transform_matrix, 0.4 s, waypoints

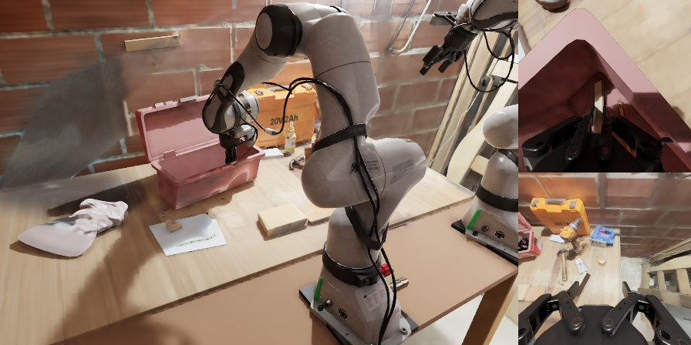R 353 -337 384, 49 1 -87, -1 -100 -1, 90. L 635 282 28, 4 -6 -100, -85 52 -7, 19. Camera -408 725 633, 78 -41 -48, -47 -88 0
right matrix: 0.874 -0.007 0.485 0.353 -0.012 -1.000 0.007 -0.337 0.485 -0.012 -0.874 0.384; gripper: 0.090
left matrix: -0.518 -0.854 0.040 0.635 -0.855 0.516 -0.061 0.282 0.031 -0.066 -0.997 0.028; gripper: 0.019

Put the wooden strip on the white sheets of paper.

left matrix: -0.508 -0.860 0.043 0.617 -0.861 0.506 -0.062 0.301 0.032 -0.068 -0.997 0.153; gripper: 0.000
